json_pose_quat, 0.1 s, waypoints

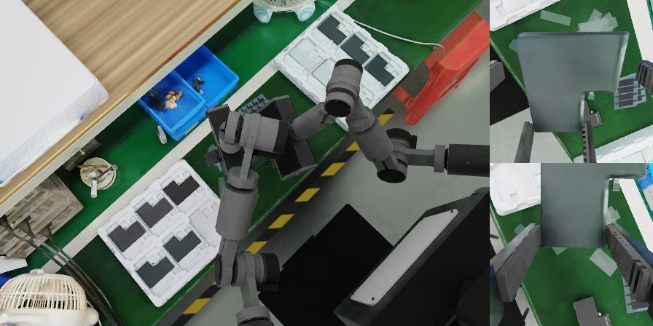R 435 13 242, 27 38 -88, 91 -39 11, 43. L 469 63 257, 9 -2 -100, 90 -42 9, 87. Camera 268 208 1187, 18 -17 -97, -70 -72 0
{"right": {"position": [0.435, 0.013, 0.242], "rotation": [0.084, -0.804, -0.544, -0.226], "gripper": 0.043}, "left": {"position": [0.469, 0.063, 0.257], "rotation": [0.035, 0.842, 0.537, 0.034], "gripper": 0.087}}

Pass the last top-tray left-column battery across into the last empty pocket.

{"right": {"position": [0.435, 0.015, 0.248], "rotation": [0.086, -0.808, -0.540, -0.220], "gripper": 0.032}, "left": {"position": [0.472, 0.066, 0.256], "rotation": [0.041, 0.840, 0.540, 0.033], "gripper": 0.086}}
